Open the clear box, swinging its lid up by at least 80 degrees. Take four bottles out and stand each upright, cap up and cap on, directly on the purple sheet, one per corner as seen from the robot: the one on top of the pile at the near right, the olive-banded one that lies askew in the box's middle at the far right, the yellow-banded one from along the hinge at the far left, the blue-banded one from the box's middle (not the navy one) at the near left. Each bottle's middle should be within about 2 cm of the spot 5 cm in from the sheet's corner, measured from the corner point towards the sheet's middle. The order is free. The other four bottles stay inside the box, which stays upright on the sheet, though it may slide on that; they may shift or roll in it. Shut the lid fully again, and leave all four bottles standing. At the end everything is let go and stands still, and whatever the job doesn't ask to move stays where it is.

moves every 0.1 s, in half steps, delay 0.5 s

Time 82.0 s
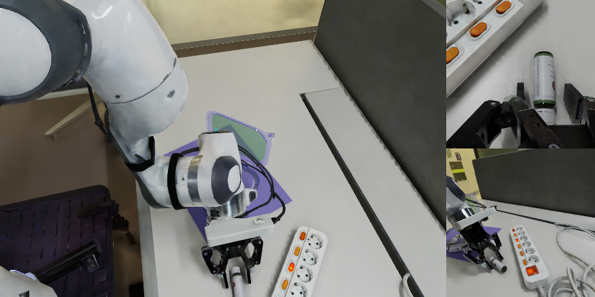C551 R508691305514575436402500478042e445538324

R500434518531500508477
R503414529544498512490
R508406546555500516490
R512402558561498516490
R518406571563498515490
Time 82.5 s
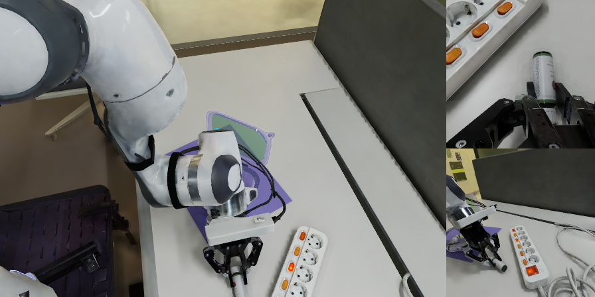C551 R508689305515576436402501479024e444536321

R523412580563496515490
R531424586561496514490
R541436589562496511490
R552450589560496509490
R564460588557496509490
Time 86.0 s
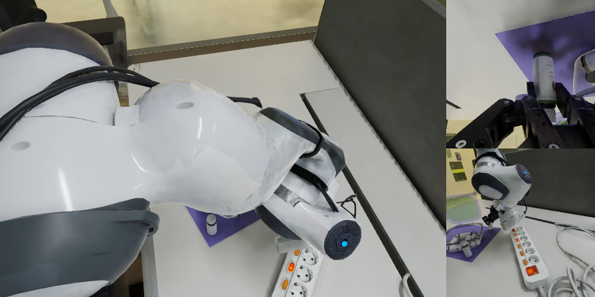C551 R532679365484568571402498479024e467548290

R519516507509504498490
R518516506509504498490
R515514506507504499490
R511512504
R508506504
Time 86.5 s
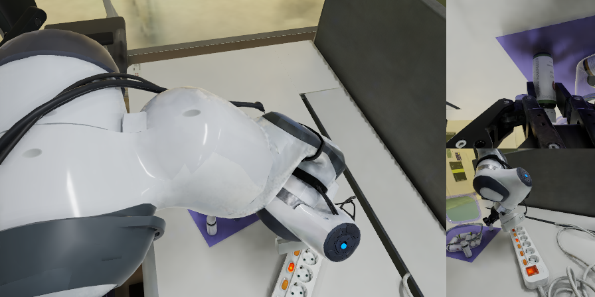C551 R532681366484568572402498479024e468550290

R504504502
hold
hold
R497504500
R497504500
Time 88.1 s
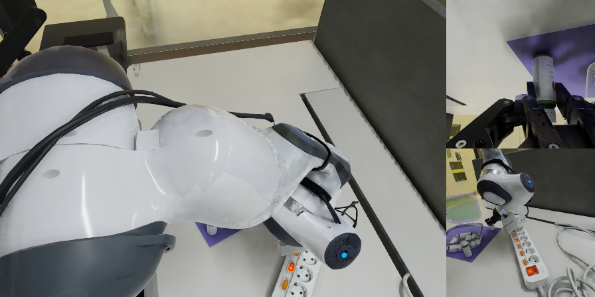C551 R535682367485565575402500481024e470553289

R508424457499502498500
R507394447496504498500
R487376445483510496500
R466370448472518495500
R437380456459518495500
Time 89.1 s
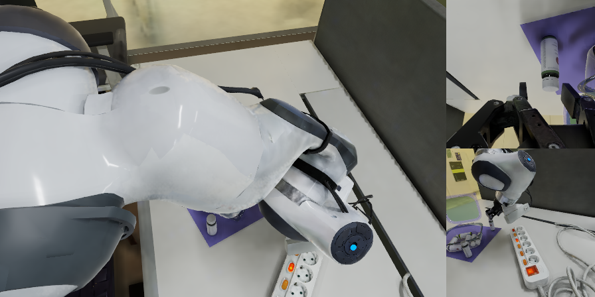C551 R538667360494572569401504488039e459540290

R389450468446512483490
R395458466451514479490
R403468467454520474493
R413476466460522471500
R433482470474520475500
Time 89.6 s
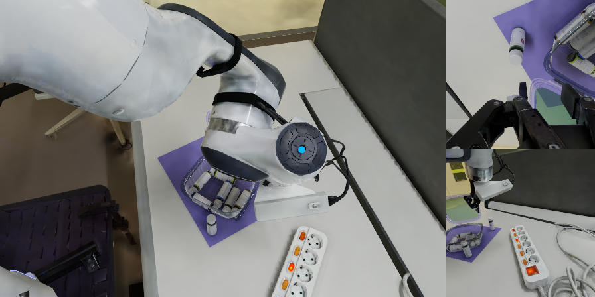C551 R522655360503591542401508490039e438523297

R444494474483522477500
R452502475488524476500
R455512478493528477500
R455520483498530476500
R457524489505532478500
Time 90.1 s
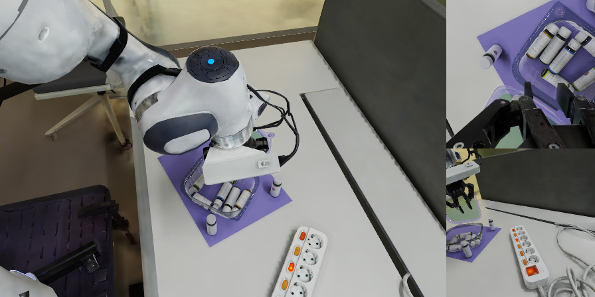C551 R506651359519597515402520493029e421516300

R470518489507526484500
R475522492510528484500
R485520492509522489500
R486532499513524491500
R487540506519526492500
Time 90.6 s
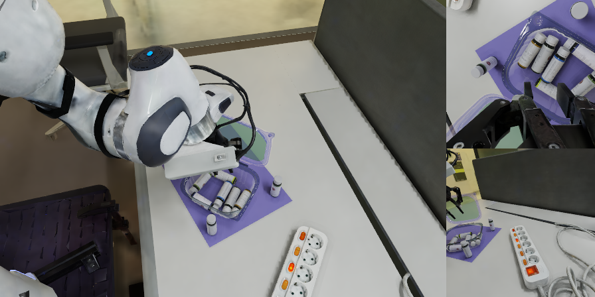C551 R498654358533594506406533503029e418515299

R489548512522528492500
R496550517522526492500
R504546517519524494500
R511540517517520496500
R519532513513516494500
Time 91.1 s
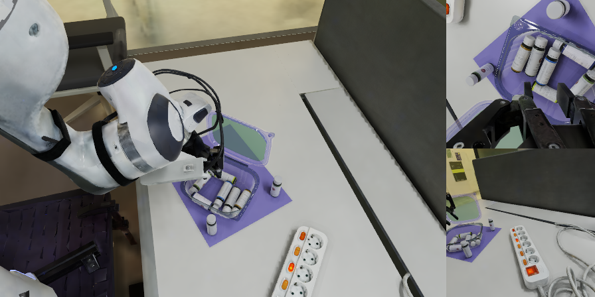C551 R492659358541591507410539517029e420516299

R522524510510514494500
R522520510509512492500
R522518510508512491500
R520516512508512491500
R522514510508510491500
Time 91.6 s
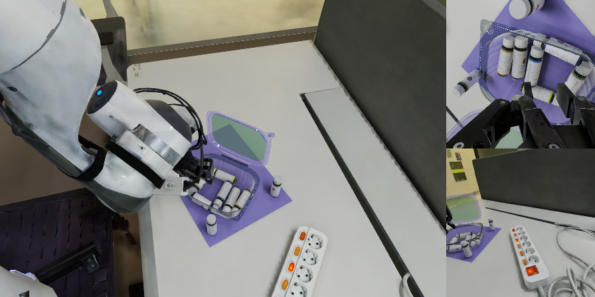C551 R488667360543590512412537531029e427518303

R522508507506508492500
R525504505505506493500
R525498502504506492500
R525496502504504492500
R524496501502504493500
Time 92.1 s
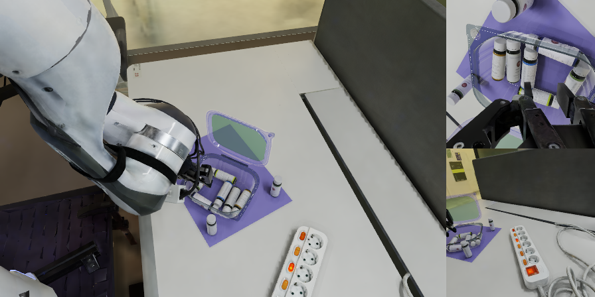C551 R487671361544589514414536537029e431521304

R524496501502504493500
R521496500502504493500
R513498500
R507500499
hold
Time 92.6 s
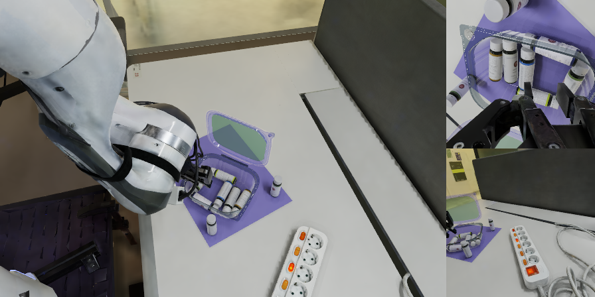C551 R487672361544588515415536538029e432521305

hold
hold
hold
R513526502500500506500
R524548503499500511500
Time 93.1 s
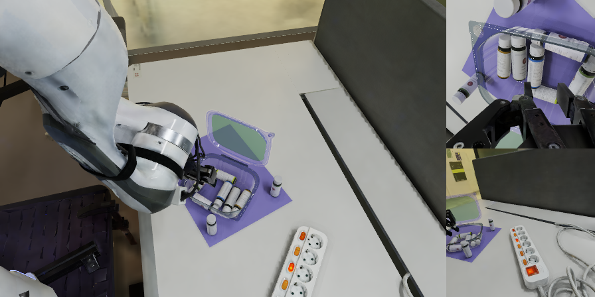C551 R490672362547587515417538540029e433522305

R532564504500500516500
R527560504499500514500
R522558505499498511500
R518550506499496508500
R515542506500494506500
R515534506
R511528504
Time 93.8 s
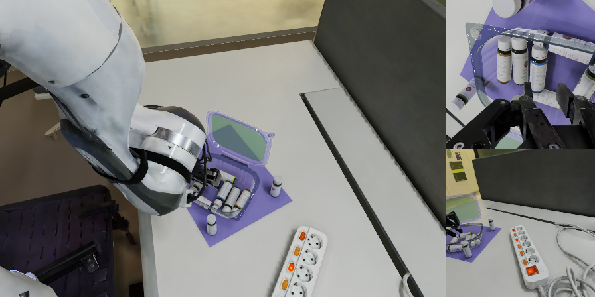C551 R494677362545588514417536542029e439525306

R510524505
R508522504
R508520504
R510520502
R507516502
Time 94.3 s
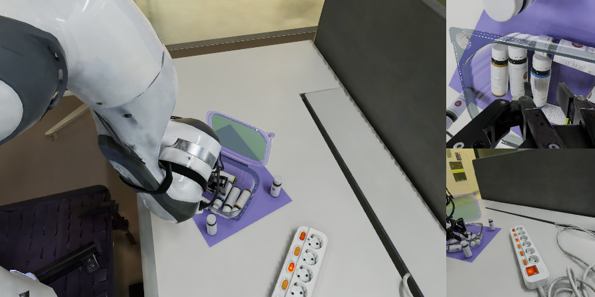C551 R497685363542590514415533541029e447531307

R504512502
R503506500
hold
hold
hold
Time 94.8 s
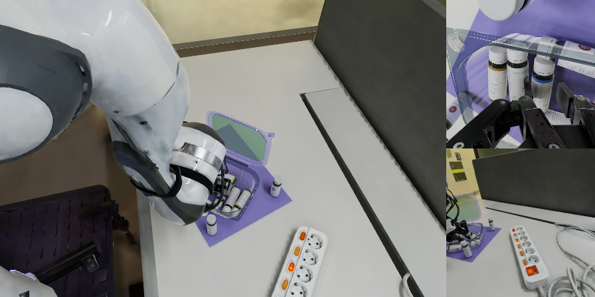C551 R498688363541590515415533540029e450534308

hold
R499500498500500500470
R499500498500500500470
R499500498500500500473
R496500498500500500477
R494478500498500501477
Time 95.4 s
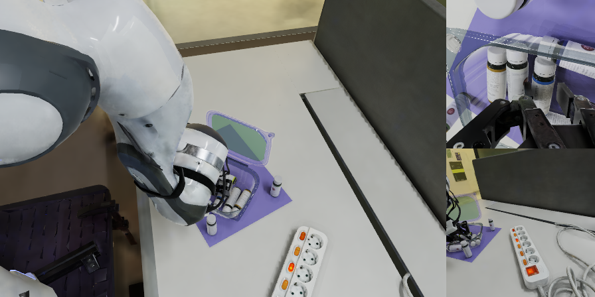C551 R499689364541590515415533540029e451535308

R496456501500500503477
R489424499497496500490
R483394496492490496490
R478384493482480489490
R472386492473470481490
R465400496468464477490
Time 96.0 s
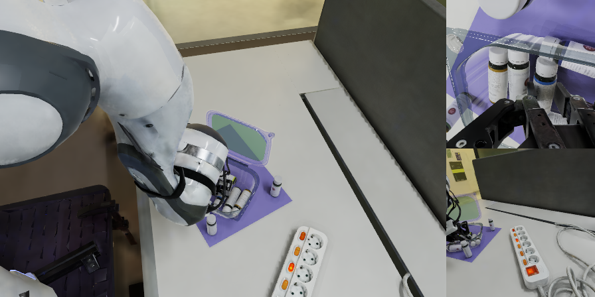C551 R499689364541590515415532541023e449533308

R465416496464462476490
R466430497462462474490
R467440499462462474490
R466450503462462474490
R465456508461460475490
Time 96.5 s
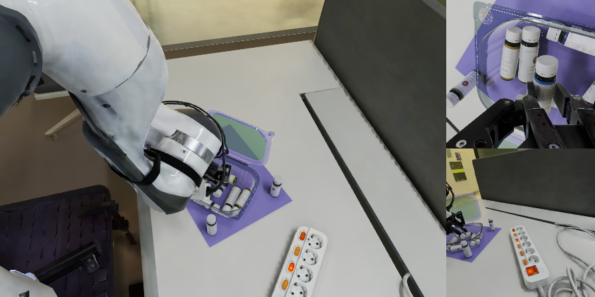C551 R497675366545589512413540528023e440526307

R463462513461460475490
R465464517464462476490
R465468517464462476490
R465470517462462474490
R466472516462462474490
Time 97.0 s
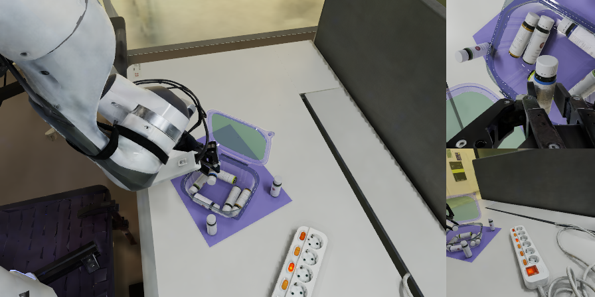C551 R492668369556583506417556496023e428521309

R466474516461462473490
R467476517461462473490
R466478518461462473490
R466482518461462473490
R467488520461462473490
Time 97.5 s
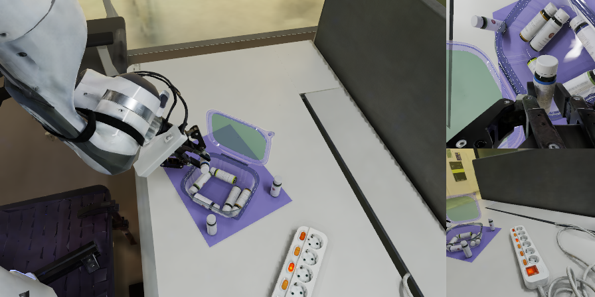C551 R486665374566575504431563465023e423520312

R467492520460462474490
R466498521460462474490
R464500523460462474490
R463502521460464474490
R461504522460464474490
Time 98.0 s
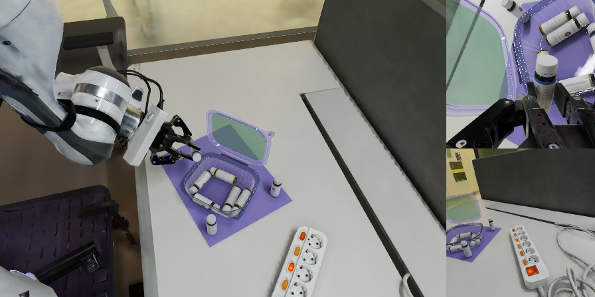C551 R480662379577563506454563438023e420520315

R461504522460464474490
R460508524458462472490
R458512522458462472490
R459518519457464474490
R460524518457464474490
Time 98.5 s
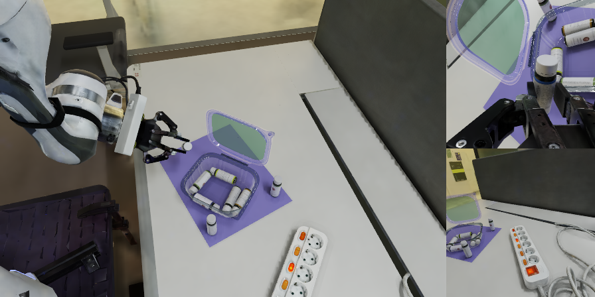C551 R473662384585552512480552417023e419523321

R465534517458464472490
R469542516458464472490
R475556511458464472490
R485562507461468475490
R495556504466476479490
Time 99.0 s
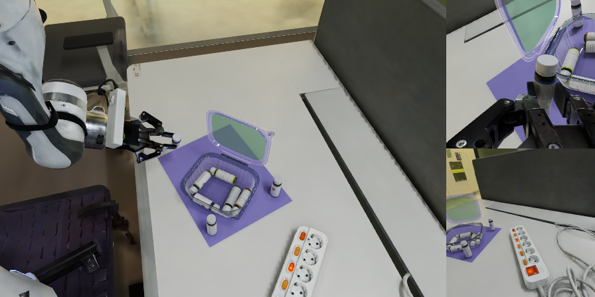C551 R465664390588541522508534406023e419527329

R503552503473484484490
R507544502480488486490
R507536502482492489490
R508530501487494490490
R508526501487494490490
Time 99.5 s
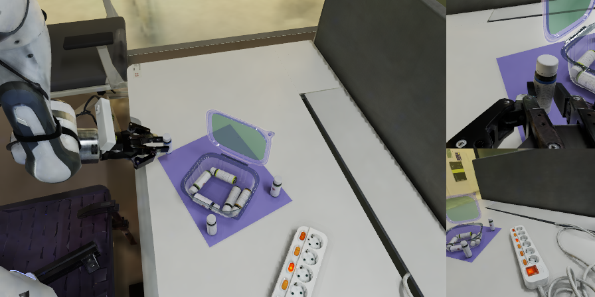C551 R459673392587534534532512406023e420535337

R510522499489496491490
R509522498491498492490
R509522498492498494490
R509518498492500494490
R510510497492500494490
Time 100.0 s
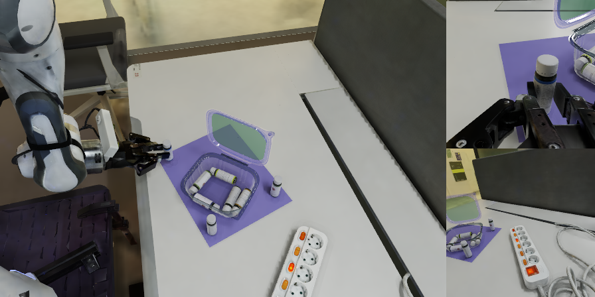C551 R459680393587533537538505407023e422541343

R510506497492500494490
R509502495492500494490
R509502495493500495490
R509502495493500495490
R506502495493500495490
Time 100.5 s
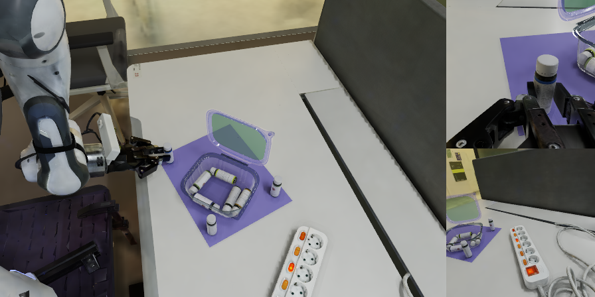C551 R459683393587533537538504408023e423544345

R505502496495500497490
R502500496
R502500496
R502500496
R502500496
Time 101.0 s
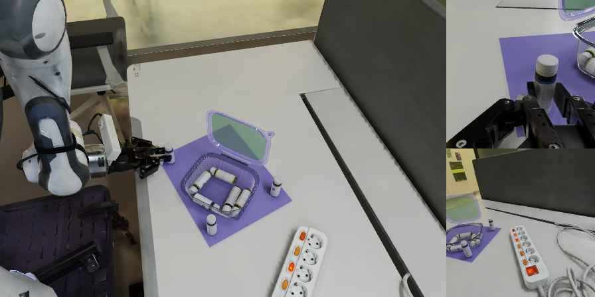C551 R460683393587532537539502408023e423545346

hold
hold
hold
hold
hold
